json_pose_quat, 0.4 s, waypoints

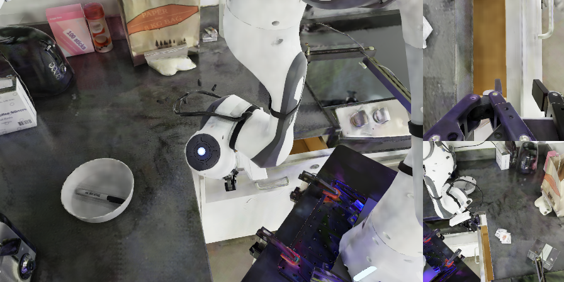R 400 -53 -28, 13 -55 -83, -64 59 -49, 42. Camera 115 420 715, 40 -52 -75, -80 -61 0
{"arm": {"position": [0.400, -0.053, -0.028], "rotation": [0.042, 0.347, -0.890, 0.292], "gripper": 0.042}}

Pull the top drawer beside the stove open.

{"arm": {"position": [0.402, -0.065, -0.047], "rotation": [0.043, 0.345, -0.891, 0.293]}}
